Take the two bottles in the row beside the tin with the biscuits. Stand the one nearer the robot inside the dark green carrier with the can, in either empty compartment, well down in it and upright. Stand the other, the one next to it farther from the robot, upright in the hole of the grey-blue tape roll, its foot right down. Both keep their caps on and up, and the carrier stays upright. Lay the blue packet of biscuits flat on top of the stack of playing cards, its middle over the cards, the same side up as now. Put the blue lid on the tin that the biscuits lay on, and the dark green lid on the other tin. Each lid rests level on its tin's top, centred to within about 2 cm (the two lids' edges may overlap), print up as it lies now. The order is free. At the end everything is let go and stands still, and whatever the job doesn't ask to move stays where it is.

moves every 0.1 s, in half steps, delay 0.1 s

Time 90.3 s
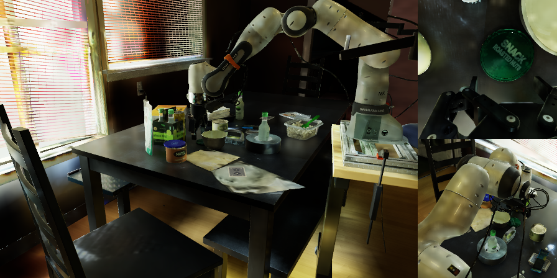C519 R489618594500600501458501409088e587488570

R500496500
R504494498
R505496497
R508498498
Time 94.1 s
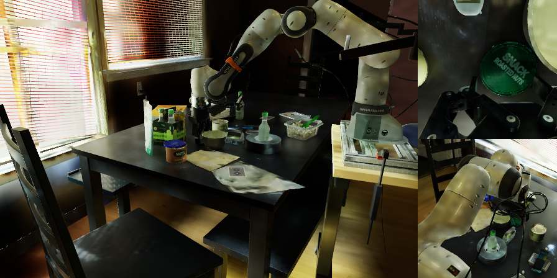C519 R493622592502600500458501409088e587488570

R489504501
R489504501
R491506500
R495506498
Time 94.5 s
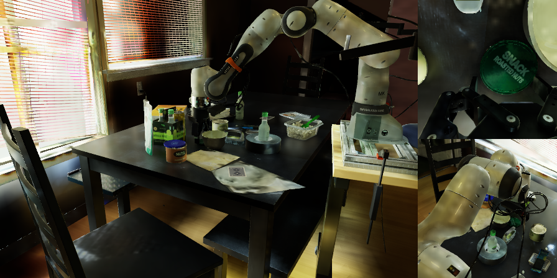C519 R492622592501600500458500409088e587488570

R496506497
R497506499
R497504499
R498504501
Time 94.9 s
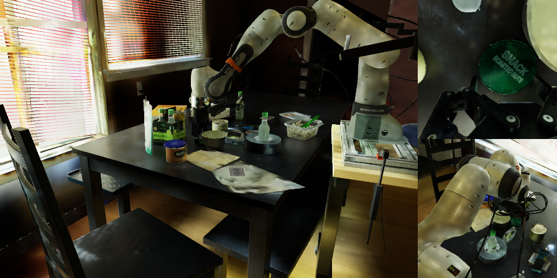C519 R492622592501600500458500409088e587488570

R498504501
R498504501
hold
hold
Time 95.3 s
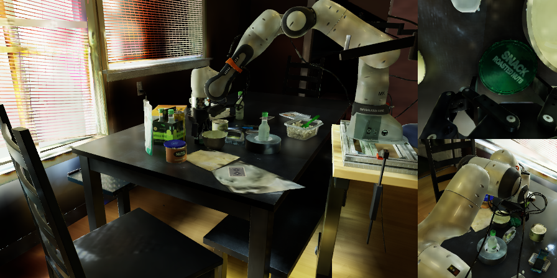C519 R492623592501600500458501409088e586489570

hold
hold
hold
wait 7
R500500500500500500470
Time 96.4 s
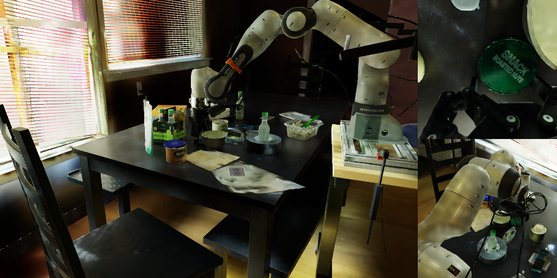C519 R492623592500600500458501409088e586489570

R500498500500500500470
R500498500500500500473
R502500499500500500477
R502500499500500500477
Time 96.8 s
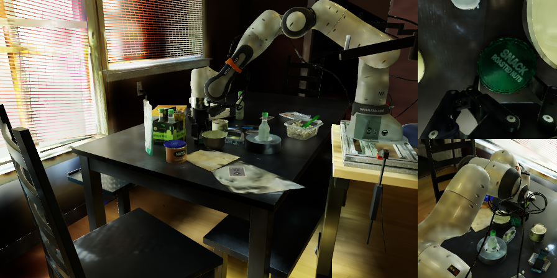C519 R491623592500600500458500409081e586489570

R502500499500500500477
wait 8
R497482515
R492464531
R488446547
R489430556
R501402558
R513382554496496497490
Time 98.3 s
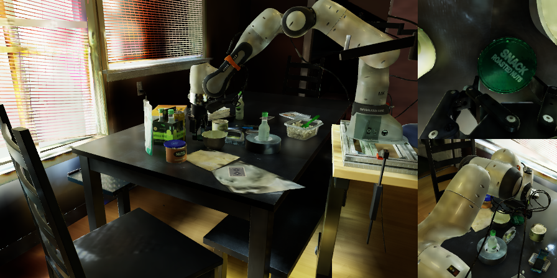C519 R489617598499600502456501410081e587487571

R536372565495496496490
R557370574495494496490
R576410575495494496490
R588448573494494497490
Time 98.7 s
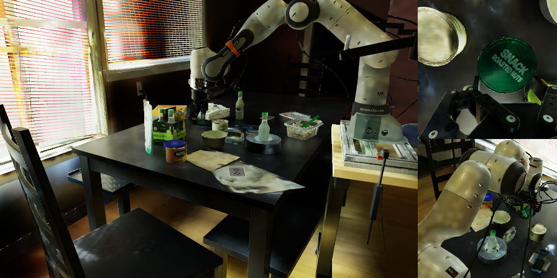C519 R490601609498600503455502410081e592480574

R590480563494494497490
R574496542494494497490
R558500533495494498490
R545500526494494501490
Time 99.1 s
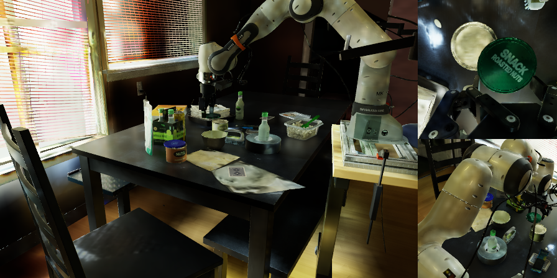C519 R501598620501600502456503410081e597474578

R539498522495496503490
R534496523495496503490
R531494520495496503490
R526492516495494503490
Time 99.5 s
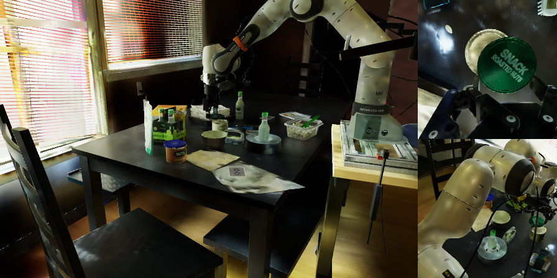C519 R506600625501600502456502410081e598473580

R523492513496494505490
R522492511497494504490
R521492509496496502490
R521492509496496502490
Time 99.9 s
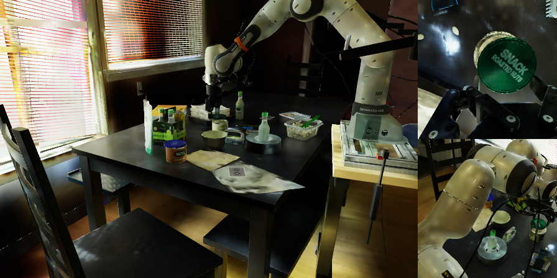C519 R508601627501600502456502410081e599473581

R517490507495496503490
R515488503495494503490
R512488501496494505490
R508486498496496505490
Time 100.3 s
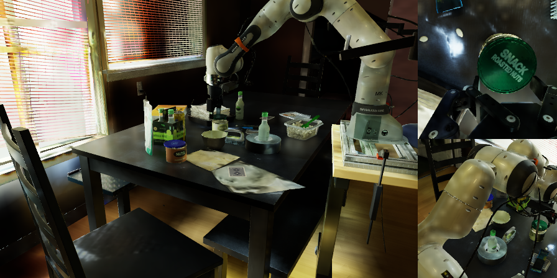C519 R509601629502600502456502410081e599473582

R507486496496496505490
R509486495495496503490
R507488496
R505490497
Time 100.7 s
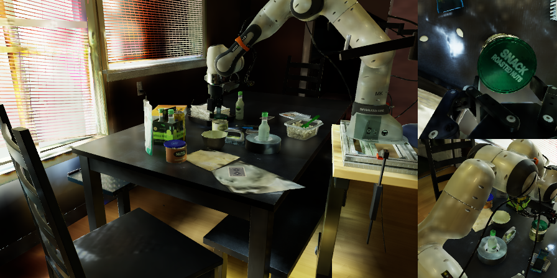C519 R510601629501600501457501410081e600472582

R503496496
R500500496
R498502496
R497504499
